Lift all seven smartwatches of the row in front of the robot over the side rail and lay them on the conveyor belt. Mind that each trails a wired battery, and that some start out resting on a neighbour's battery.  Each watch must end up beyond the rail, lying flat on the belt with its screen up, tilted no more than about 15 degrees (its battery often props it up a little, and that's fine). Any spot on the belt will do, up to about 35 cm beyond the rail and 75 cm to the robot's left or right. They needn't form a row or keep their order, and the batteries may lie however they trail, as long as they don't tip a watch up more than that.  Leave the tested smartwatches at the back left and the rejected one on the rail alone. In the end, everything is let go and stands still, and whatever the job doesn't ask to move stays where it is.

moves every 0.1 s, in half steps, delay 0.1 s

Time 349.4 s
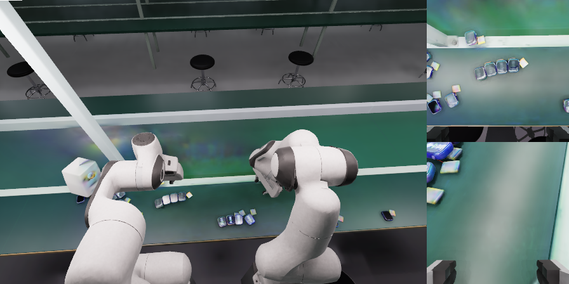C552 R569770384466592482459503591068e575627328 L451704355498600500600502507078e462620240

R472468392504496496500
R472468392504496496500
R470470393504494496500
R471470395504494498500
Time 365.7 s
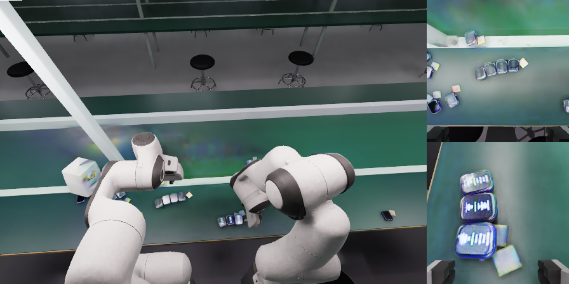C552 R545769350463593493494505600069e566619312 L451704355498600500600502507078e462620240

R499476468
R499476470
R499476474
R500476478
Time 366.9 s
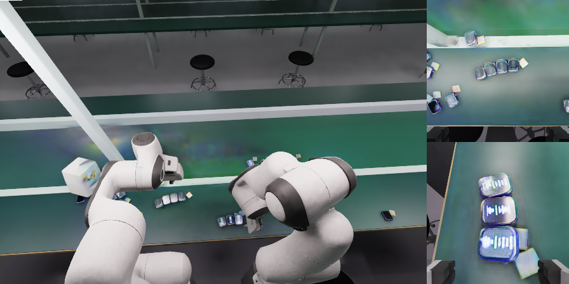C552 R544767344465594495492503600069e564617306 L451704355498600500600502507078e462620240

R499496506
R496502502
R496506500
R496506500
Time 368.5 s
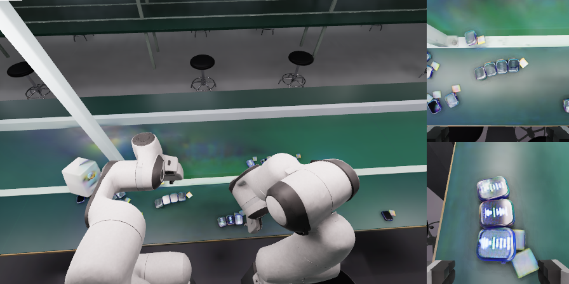C552 R544766344464593495493502600069e564616305 L451704355498600500600502507078e462620240

hold
R504500502
R504498502
R494510499502502500500
R481522496
R475534495504504502500
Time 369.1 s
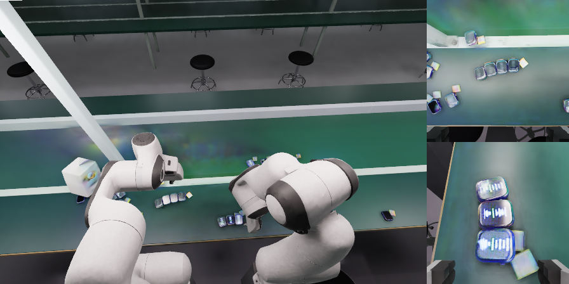C552 R544766345464593496494502600069e564617306 L451704355498600500600502507078e462620240

R469540493
R471540493
R475536497
R480530498
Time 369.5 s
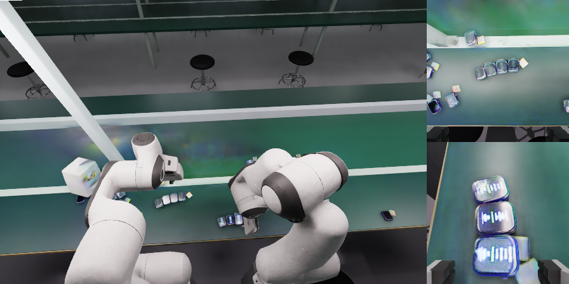C552 R541771344463593497496501600069e563619313 L451704355498600500600502507078e462620240

R484526498
R486520500
R488518499
R488516499
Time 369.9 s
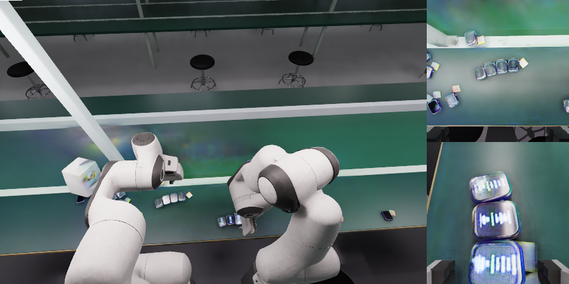C552 R539775344463593496496502600069e562622319 L451704355498600500600502507078e462620240

R490512501
R492510501
R494506501
R494504501
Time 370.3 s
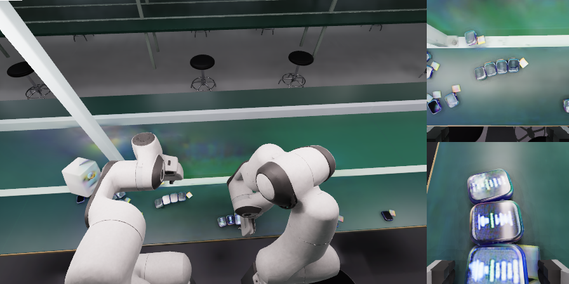C552 R538776344463593496496502600069e561624322 L451704355498600500600502507078e462620240

R494500501
R494500501
R494500501504500500495
R496500498504500500495
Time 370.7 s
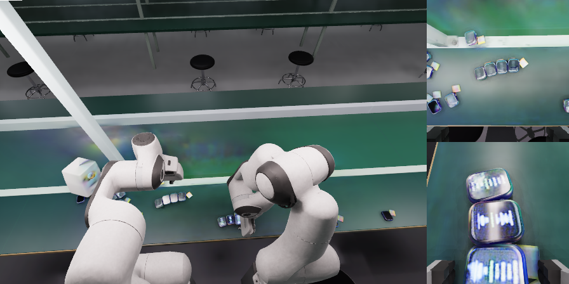C552 R538777344463593496496502600067e561624323 L451704355498600500600502507078e462620240

R496500498504500500491
R498500500502500500491
R498500500502500500495
R500500502500500500491
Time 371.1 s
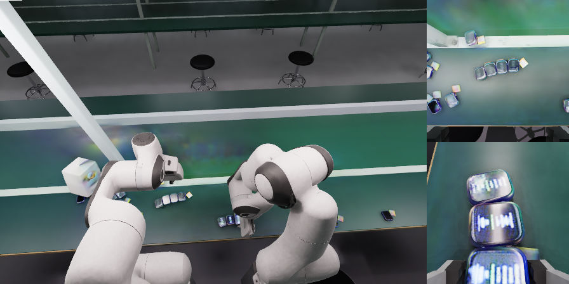C552 R538777344463593498496501600050e560624322 L451704355498600500600502507078e462620240

R500500500500500500495
R500500500500500500491
R502500500500500500495
R500500500500500500495
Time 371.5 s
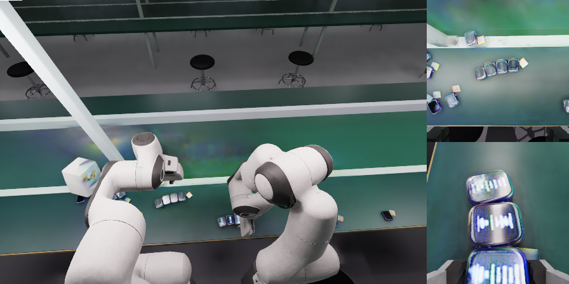C552 R538777344463593498495500600050e560624322 L451704355498600500600502507078e462620240

R500500500500500500495
R500500500500500500506
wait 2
R502488500
R504476500
R507454507
R510432515
R510422535
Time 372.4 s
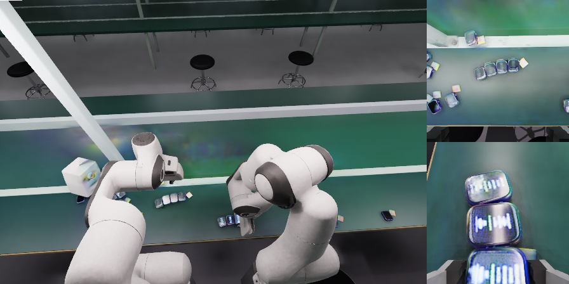C552 R537776345464593497495501600050e560624321 L451704355498600500600502507078e462620240

R513418549
R513434561
R513452567500500504500
R514470571
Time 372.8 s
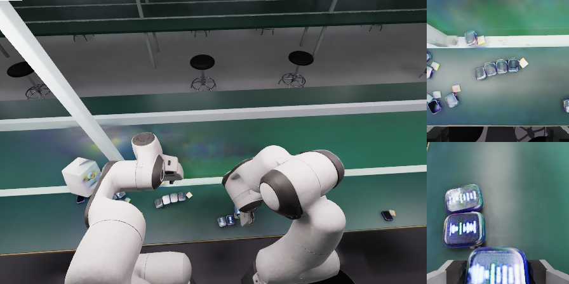C552 R538768355465594498494500600050e562620314 L451704355498600500600502507078e462620240

R511480579
R507486586
R505494586496500504500
R503500586494500505500
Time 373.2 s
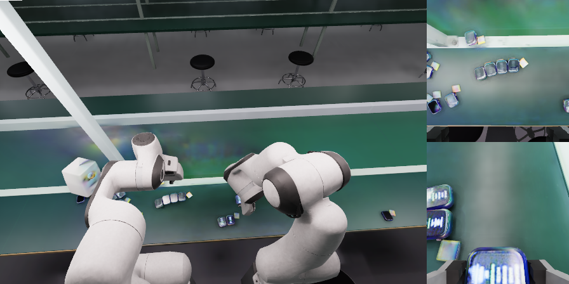C552 R539765367464593500494497600050e564620315 L451704355498600500600502507078e462620240

R501504586492500503500
R501506588492500503500
R501506588492500503500
R501504588492500503500
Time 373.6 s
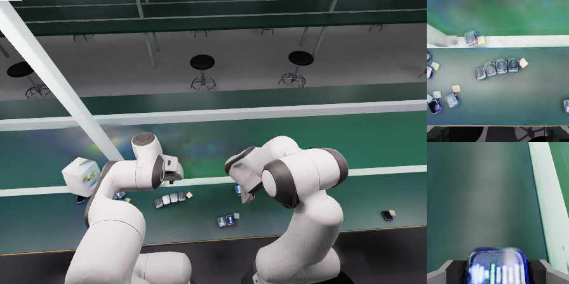C552 R540765381464593500493497600050e566623321 L451704355498600500600502507078e462620240

R501502588492500503500
R501500588492500503500
R499500589492500501500
R499500589494500501500
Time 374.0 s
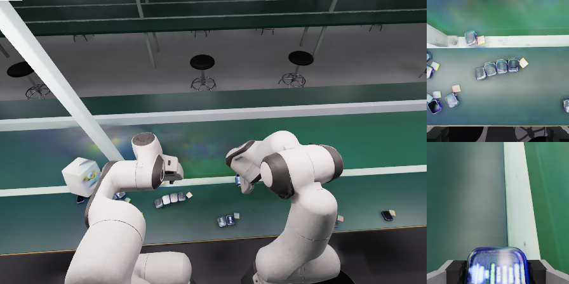C552 R540765395463593500493497600050e567627328 L451704355498600500600502507078e462620240

R497500589494500501500
R497498589494500501500
R495498589492500501500
R495500589492500501500
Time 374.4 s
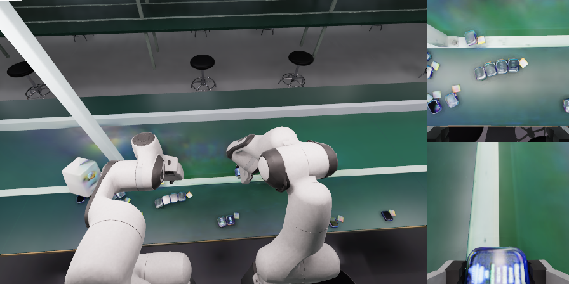C552 R541766409463593500492497600050e567632334 L451704355498600500600502507078e462620240

R493502589492500501500
R495500563492500499500
R494512553494500499500
R493520543494500497500
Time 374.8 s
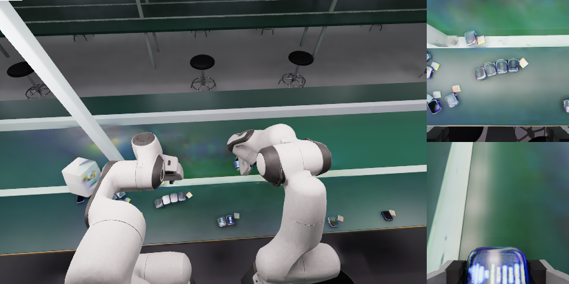C552 R540767421461592500492497600050e567637340 L451704355498600500600502507078e462620240

R492522537494500497500
R493514527492500497500
R496514519492500499500
R497512510492500499500
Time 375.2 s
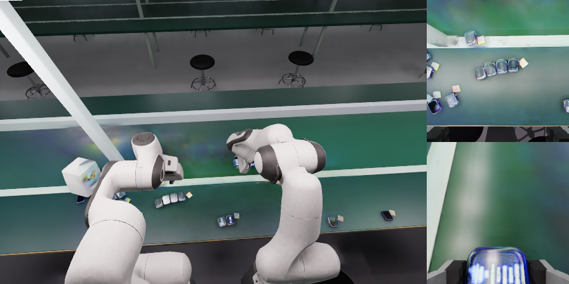C552 R540771427462592500492497600050e567642345 L451704355498600500600502507078e462620240

R498510504494500497500
R498510502494500497500
R498502502494500497500
R498500502
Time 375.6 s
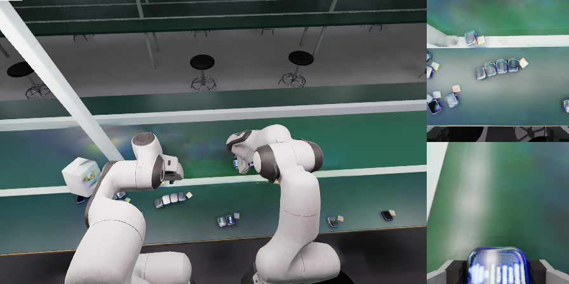C552 R540775427461592499492498600050e567645347 L451704355498600500600502507078e462620240

R498500502
R500500500
R500500500
hold
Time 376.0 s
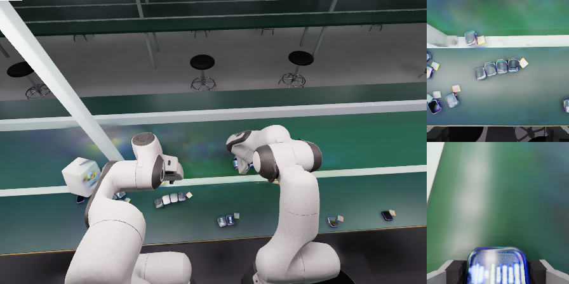C552 R539776428461592498492499600050e567646348 L451704355498600500600502507078e462620240

R500502500
hold
hold
hold
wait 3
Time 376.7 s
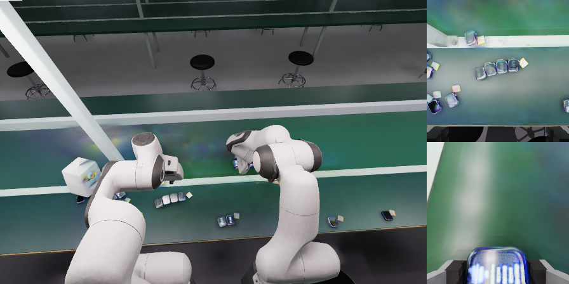C552 R539776428462592498492499600050e567646348 L451704355498600500600502507078e462620240

R500498500
R500494500
R500490500498500498520
R500486500496500498520
R500470498496500498515
R500454496
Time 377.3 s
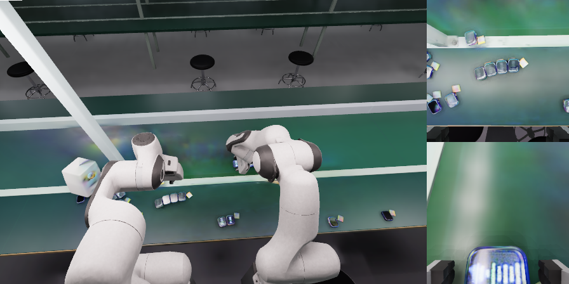C552 R539777428462593498492499600070e567646348 L451704355498600500600502507078e462620240

R499438472
R498424446
R497428416
R496434390496498498500
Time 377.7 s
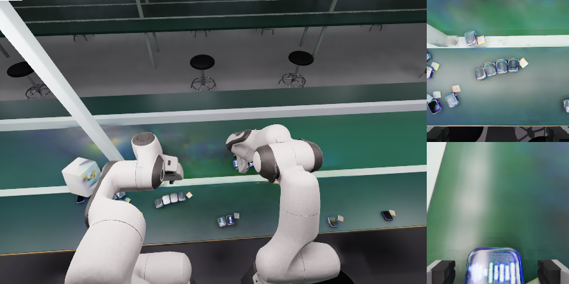C552 R539774428462593498491498600069e567644347 L451704355498600500600502507078e462620240

R495446374
R496456372
R498462371498500500500
R500464373
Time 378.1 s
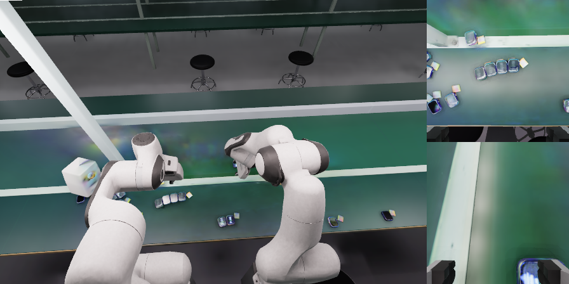C552 R537771414463593496490501600069e566637340 L451704355498600500600502507078e462620240

R503466375
R505464377502498502500
R505464379
R505464379
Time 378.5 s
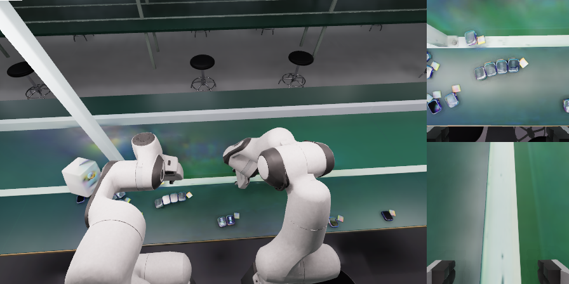C552 R536771400463593494490502599069e567632335 L451704355498600500600502507078e462620240

R505464379502498500500
R507466379
R507466381502496498500
R509468380
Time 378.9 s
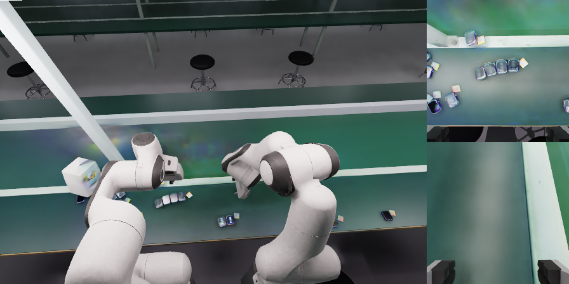C552 R535770385463593494489502599069e566628329 L451704355498600500600502507078e462620240

R510468382
R511470382
R512470384504496498500
R514470386
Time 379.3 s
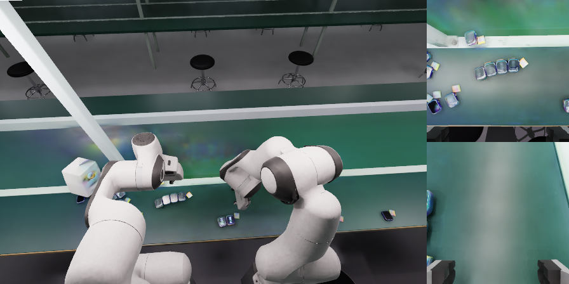C552 R533770370463592493488503599069e565624323 L451704355498600500600502507078e462620240

R517472416
R518472424
R519474432
R517476432
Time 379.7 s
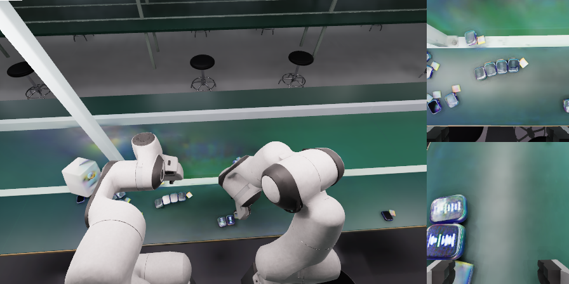C552 R532769359463593492487503599069e564621318 L451704355498600500600502507078e462620240

R516478442
R517478448
R515478454504496498500
R516478458506496497500
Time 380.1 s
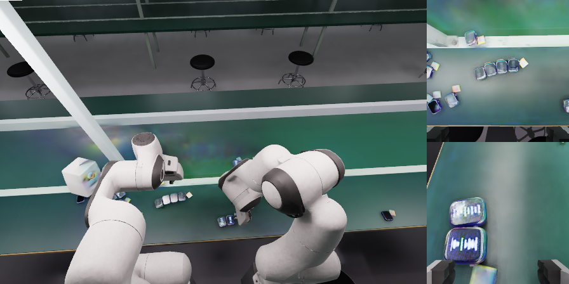C552 R532769353463592492486504599069e563620315 L451704355498600500600502507078e462620240

R514478460506498497500
R514478460
R514478460
R514478460
